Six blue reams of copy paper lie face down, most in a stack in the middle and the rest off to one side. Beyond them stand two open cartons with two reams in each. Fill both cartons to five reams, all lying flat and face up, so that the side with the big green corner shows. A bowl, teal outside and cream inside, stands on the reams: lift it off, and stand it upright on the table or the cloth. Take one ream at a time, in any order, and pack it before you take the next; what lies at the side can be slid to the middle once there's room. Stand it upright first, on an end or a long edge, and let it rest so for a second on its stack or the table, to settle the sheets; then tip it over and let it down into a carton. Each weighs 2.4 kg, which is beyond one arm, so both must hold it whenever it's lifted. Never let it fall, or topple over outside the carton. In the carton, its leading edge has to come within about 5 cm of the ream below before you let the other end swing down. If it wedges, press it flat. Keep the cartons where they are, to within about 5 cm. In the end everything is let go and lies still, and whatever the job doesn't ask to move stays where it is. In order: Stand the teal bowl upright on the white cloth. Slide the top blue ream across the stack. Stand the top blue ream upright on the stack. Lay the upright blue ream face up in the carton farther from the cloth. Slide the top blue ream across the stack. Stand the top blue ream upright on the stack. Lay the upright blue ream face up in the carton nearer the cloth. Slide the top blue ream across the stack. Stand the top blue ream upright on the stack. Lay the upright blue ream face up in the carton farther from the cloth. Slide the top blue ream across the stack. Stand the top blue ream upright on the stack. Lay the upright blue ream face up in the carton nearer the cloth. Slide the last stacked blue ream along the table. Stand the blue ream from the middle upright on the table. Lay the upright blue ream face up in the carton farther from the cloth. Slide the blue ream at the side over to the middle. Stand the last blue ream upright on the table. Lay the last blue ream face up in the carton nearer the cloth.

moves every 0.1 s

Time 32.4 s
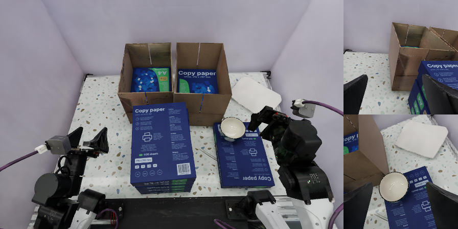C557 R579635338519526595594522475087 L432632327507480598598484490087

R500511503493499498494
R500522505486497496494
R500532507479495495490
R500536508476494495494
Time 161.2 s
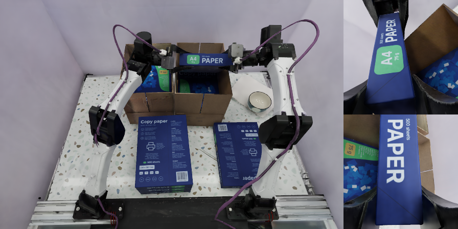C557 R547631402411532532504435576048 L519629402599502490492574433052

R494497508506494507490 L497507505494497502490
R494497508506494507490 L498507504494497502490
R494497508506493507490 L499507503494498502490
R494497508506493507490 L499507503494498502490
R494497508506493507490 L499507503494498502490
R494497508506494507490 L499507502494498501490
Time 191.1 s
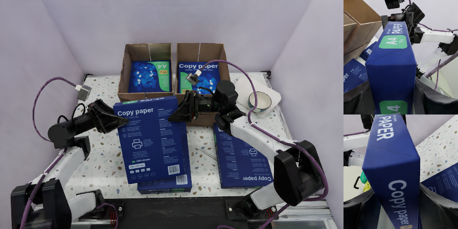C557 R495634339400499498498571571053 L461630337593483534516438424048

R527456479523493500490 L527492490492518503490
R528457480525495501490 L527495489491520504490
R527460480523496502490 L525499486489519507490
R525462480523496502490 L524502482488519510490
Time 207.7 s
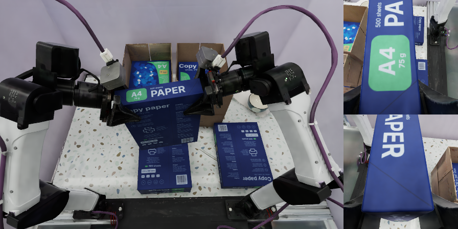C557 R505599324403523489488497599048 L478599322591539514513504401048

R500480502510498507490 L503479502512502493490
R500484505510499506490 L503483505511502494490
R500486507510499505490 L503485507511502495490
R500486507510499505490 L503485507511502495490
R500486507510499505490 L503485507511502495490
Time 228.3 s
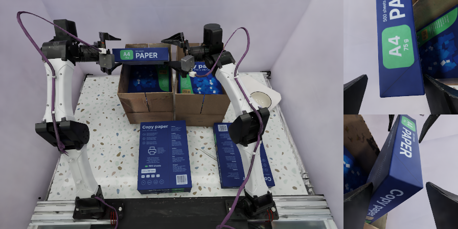C557 R489620402400506495493404527087 L448619405585533541494583445088

R516498502502503498500 L486496496501501498500
R522498500504500499500 L481495493501502496500
R528498500503500499500 L477495490500502494500
R534498500503500499500 L471494488499502492500
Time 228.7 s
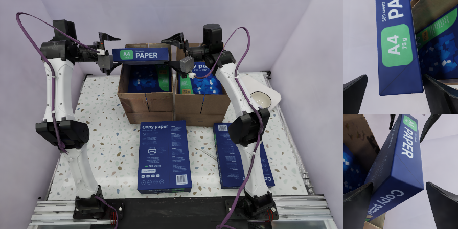C557 R490620402400507495492403523087 L447619404587531539493584447088

R540497501 L467492486498501492500
R544495502503501500500 L465490484499500492500
R544492500503501500500 L466489483498500491500
R543490498505500501500 L471490481497501489500
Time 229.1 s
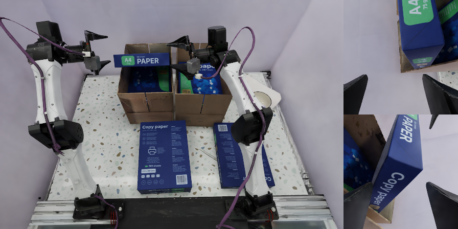C557 R495625401401510493489405530088 L435615404585527545496589455087

R546481502511502502500 L483497475490504486500
R549471505518502504500 L490503473486505484500
R551464506523502505500 L491508473482505483500
R544468499517500505500 L490512473480505482500
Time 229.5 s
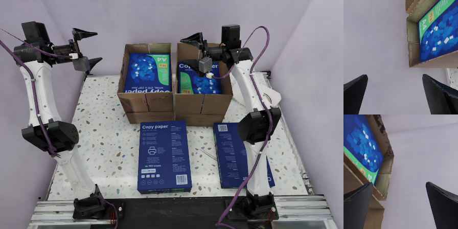C557 R510622408401510503491402517087 L429611402587520546499592461087

R522483487507495504500 L490513474479504482500
R506493482500492504500 L493513475479504482500
R500499481496491504500 L500514479479504483500
R502501482494491504500 L501514480479504483500
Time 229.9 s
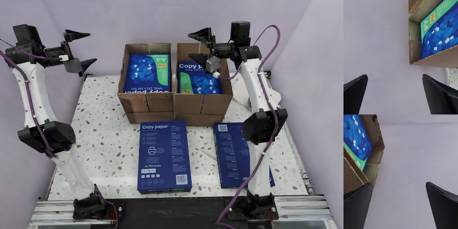C557 R515617408401509506492401506087 L425610400588516545503592461087

R503503483493491505500 L501515480478504483500
R506504484492491505500 L498513480479503483500
R509505485492492505500 L496511480480503483500
R509503485492492505500 L498512480479503483500
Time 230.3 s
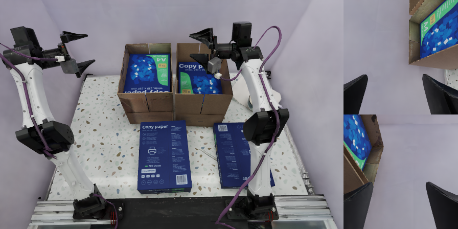C557 R516618408400508506492400504087 L422610399588513545506592461087

R506503485492492504500 L501512481479503484500
R502502484492492504500 L505513482479503485500
R499503484491492504500 L506514482479503486500
R499503484490492504500 L506515483479503486500
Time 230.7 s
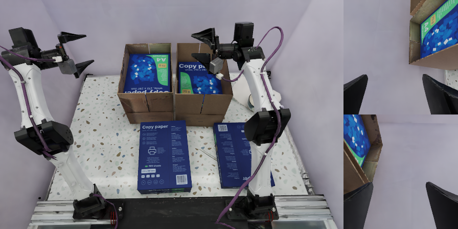C557 R518617408400508506492400502087 L422610398589512545508592460087

R499503484489492504500 L506513483479503486500
R499503484489492504500 L505513485480503487500
R499504485489492504500 L504512486481502489500
R500503488491493503500 L504513488483501491500
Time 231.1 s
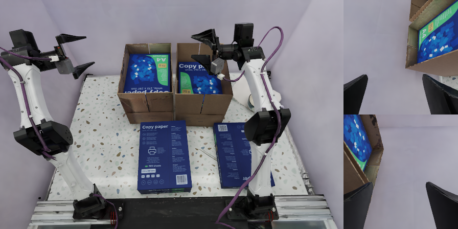C557 R518618406400506502494400506087 L423610396590509542513588455087

R500502491493495503500 L503512492485501493500
R500502495495497502500 L503511495488500495500
R499509500496498501500 L502510497491500497500
R499511503496500500500 L500509499493500498500
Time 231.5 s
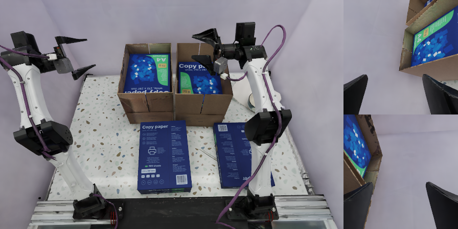C557 R518615403400504498496400508087 L424611394591508541516584448087

R499510504497501500500 L500508500495500499500
R500509505497501499500 L500506501
R500503503 L500504501
R500493501503501500500
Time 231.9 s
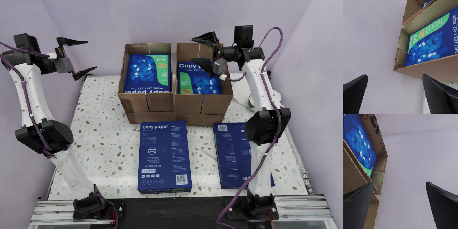C557 R518619403400504497496401513087 L424614394591508541518580443087

R500494501503501500500 L500498500503500502500
R500500502 L500497500503500502500
R500500502
hold
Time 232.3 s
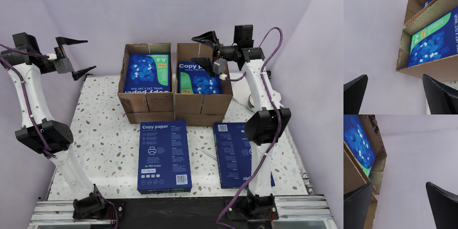C557 R518619404400504498496401512087 L424612393591508541517582446087

R500496499 L499503502
R500496499 L499504502
R500497498 L499502501
R500496498
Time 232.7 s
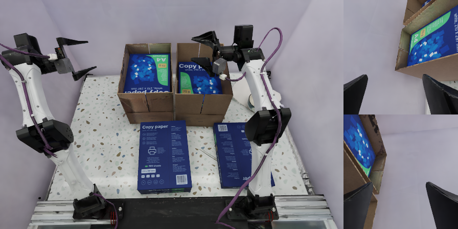C557 R518619404400504498496401512087 L423613394591508540517582445087

R500496498
R500497499
hold
R500502501 L500503501
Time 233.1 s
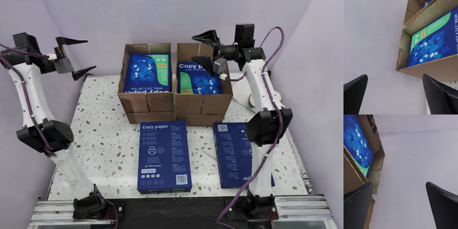C557 R518617404400504498496401510087 L424612394591508540517582445087

R500503501 L500503501
R499503501 L500502501
R499503501
R499502501
R500501496496501499500 L500504499497498503500
R501500492492502499500 L501507498494496507500
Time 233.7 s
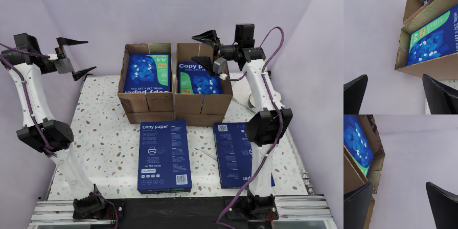C557 R518618404400504499496401511087 L423614394591510541517581444087

R502498488488503498500 L502508496492494509500
R503495484486504498500 L503505493491493511500
R503491481486505498495 L504502490490491511500
R503492479485505498495 L506496488491491512500
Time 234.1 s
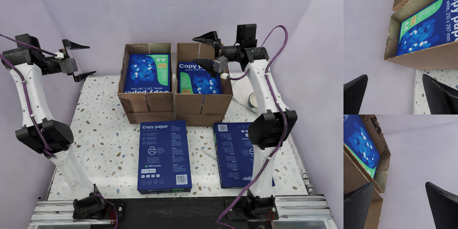C557 R519617400400507502494403522084 L422620394586523545514575435087

R503493480485506498495 L507495487490490512500
R503493482486506498500 L505494489490490512500
R503498484486506499500 L503497491492494503500
R503500487487505499500 L503497492494499494500
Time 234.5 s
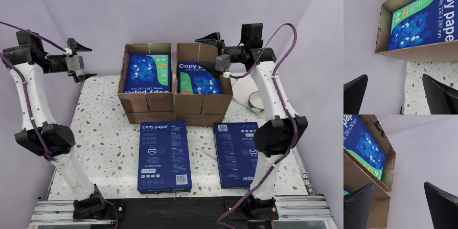C557 R520614394401509507493406534081 L423621392581534548513569429087

R502500488488505499500 L503496490496503486500
R502497490491505499500 L505493490498506481500
R502499489490505499495 L506490489499507477500
R502499488491504499495 L506488489500507474500
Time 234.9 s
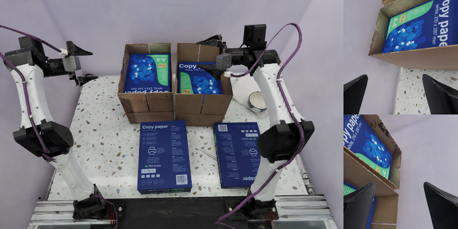C557 R521613390401512511494410543078 L423624391586526544520562424087

R502500482487506499493 L509495487493505476500
R502504476481509499500 L509496485489502480500
R502510472476511498494 L510491481487501484500
R501510472475512499500 L510490479484500486500
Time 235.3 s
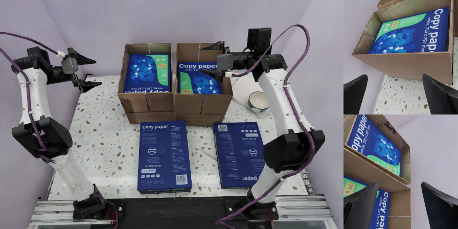C557 R524614383403516517497418557071 L425631389590517540529546416087

R498511477478510499495 L509489479485499488500
R497517482479508499500 L509493480484499488500
R496518489482507499500 L508494481485499488500
R497520490483506499500 L507491484488499490500
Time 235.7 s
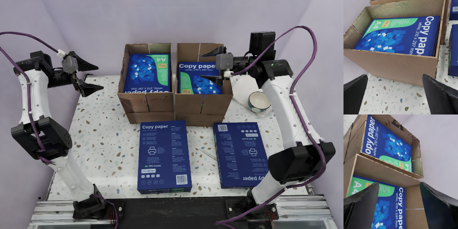C557 R524616377405520523501428570068 L426634385591517539533528410087

R496520488483506499500 L507492485488499490500
R496517486484506500500 L507492484488499490500
R496515485485506500494 L507492483488499490500
R496515485486505500494 L507492484488499490500
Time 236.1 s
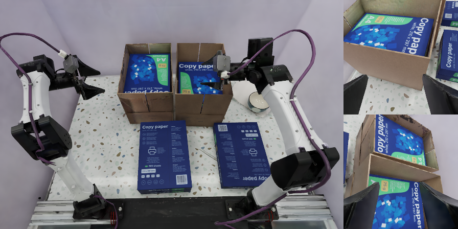C557 R525621373407525525505439579064 L427638383591517538536513408087

R496514487487505500494 L507493483487499489500
R495516488486505500500 L507494482486498489500
R495518488486506500500 L507494482485498489500
R495517488486506500500 L507493483486498489500
